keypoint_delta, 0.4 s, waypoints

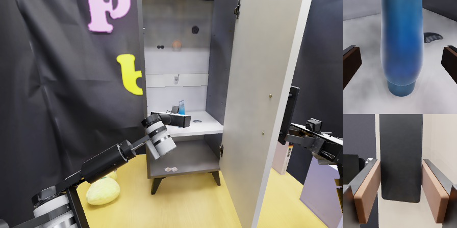R 278 182 365, -94 -26 -21, -22 0 98, 30. L 42 272 717, 36 30 88, 93 0 -37, 65. Base. Camera 655, 0 33 94, 100 0 0

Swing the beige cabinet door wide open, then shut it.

R500500500497500511503500489 L489497472504499498495499501 B500500500
